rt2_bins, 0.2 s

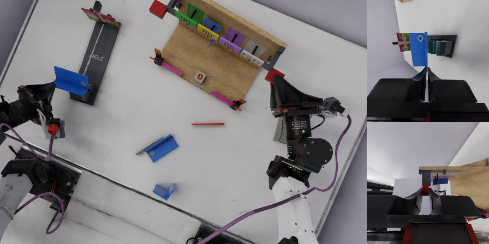R 492 -205 212, 88 47 0, 0 1 -100, 18. L 256 341 118, 68 -37 -63, -70 -7 -71, 5. Camera 288 -41 865, 3 1 -100, 39 -92 0

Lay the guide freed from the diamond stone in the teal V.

0 128 128 128 128 128 128 206 128 128 118 126 131 127 255
